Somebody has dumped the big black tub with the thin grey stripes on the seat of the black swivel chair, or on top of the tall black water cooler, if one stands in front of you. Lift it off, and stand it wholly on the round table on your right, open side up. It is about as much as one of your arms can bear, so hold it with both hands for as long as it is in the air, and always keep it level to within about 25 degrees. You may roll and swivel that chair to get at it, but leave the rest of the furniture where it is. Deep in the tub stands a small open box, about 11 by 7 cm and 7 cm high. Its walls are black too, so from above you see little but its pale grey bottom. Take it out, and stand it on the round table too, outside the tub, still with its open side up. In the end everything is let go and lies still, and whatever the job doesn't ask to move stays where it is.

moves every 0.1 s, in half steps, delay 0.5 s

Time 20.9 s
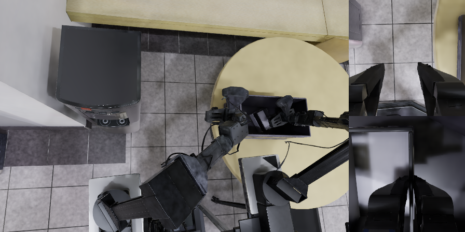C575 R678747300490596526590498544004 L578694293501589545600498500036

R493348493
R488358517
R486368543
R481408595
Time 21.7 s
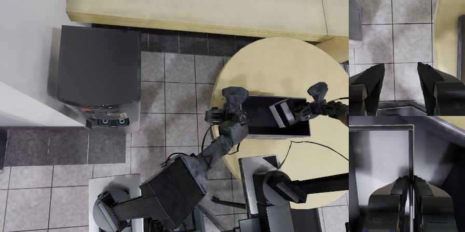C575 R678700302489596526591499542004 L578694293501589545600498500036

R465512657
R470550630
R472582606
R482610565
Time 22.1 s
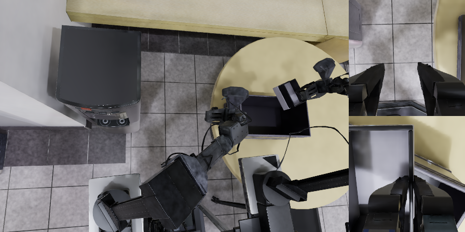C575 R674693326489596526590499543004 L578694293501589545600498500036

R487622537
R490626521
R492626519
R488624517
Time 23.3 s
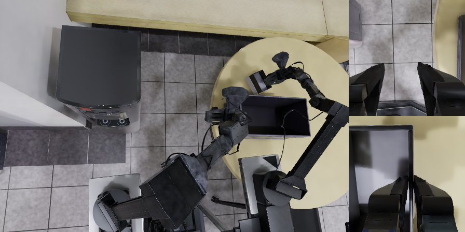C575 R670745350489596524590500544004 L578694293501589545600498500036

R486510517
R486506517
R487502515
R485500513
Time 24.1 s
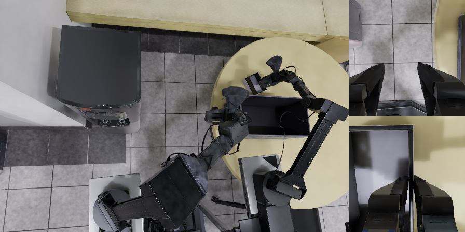C575 R670753351489596525590499543004 L578694293501589545600498500036

R487502507
R492502503
hold
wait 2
R498502498500500502529
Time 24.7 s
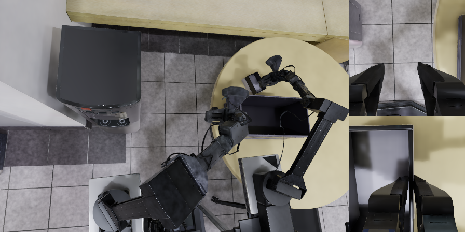C575 R669753352489596526590499544004 L578694293501589545600498500036

R498502498500502502529
R500496500500500500521
R506496501
R506496501
R506496501
R506496501
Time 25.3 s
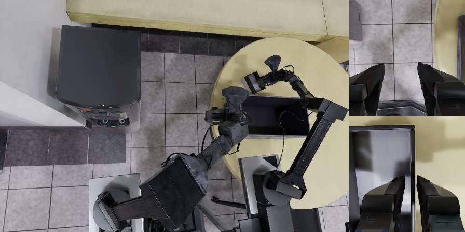C575 R668754352488596526590499544028 L578694293501589545600498500036

R506478503
R504462502
R504426502
R504396502
R503380508
R503380512
R503404510
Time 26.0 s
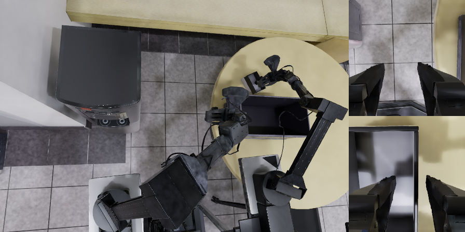C575 R668753352488596525589499545032 L578694293501589545600498500036

R503428508
R501458506
R503474506
R505480509
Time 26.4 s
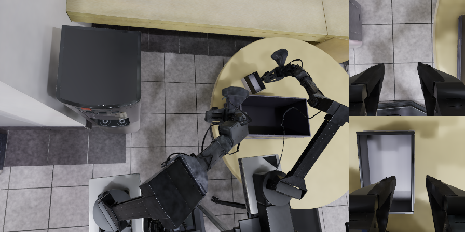C575 R668735354488596526589499545032 L578694293501589545600498500036

R505480509
R503484506
R501490506
R502496502
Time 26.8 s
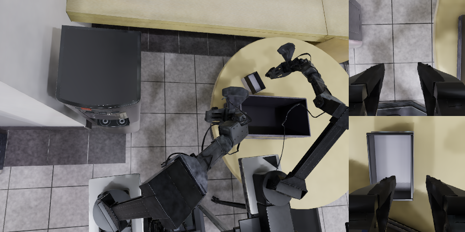C575 R668728353488596524589500545032 L578694293501589545600498500036

hold
hold
hold
hold
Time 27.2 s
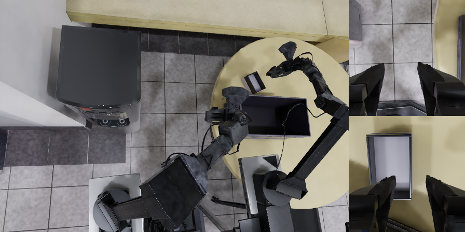C575 R668726354488596525590499544032 L578694293501589545600498500036

hold
hold
hold
hold
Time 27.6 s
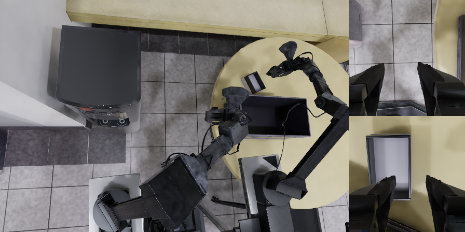C575 R668726355488596526590499544032 L578694293501589545600498500036

hold
hold
hold
hold
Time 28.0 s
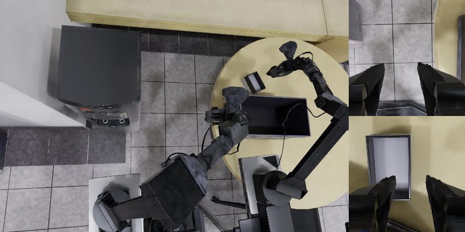C575 R668726355488596526590499544032 L578694293501589545600498500036

hold
hold
hold
hold
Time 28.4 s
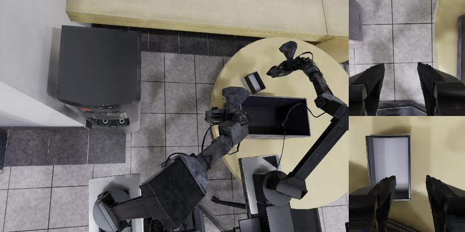C575 R668726355488596526590499544032 L578694293501589545600498500036

done
